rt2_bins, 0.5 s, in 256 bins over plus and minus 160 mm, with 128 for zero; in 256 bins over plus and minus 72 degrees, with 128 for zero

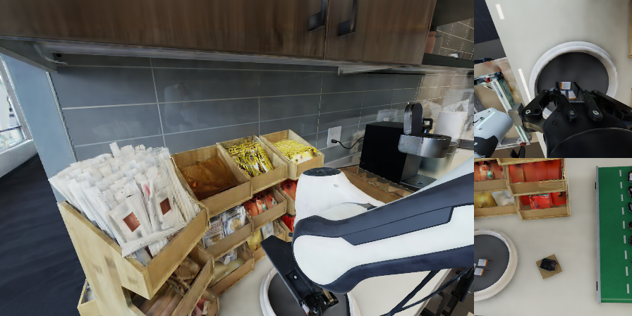R 363 191 39, -2 4 -100, 97 -23 -3, 39. Camera 167 491 528, 81 -49 -32, -53 -85 -4

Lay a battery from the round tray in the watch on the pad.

0 128 128 124 128 128 128 141
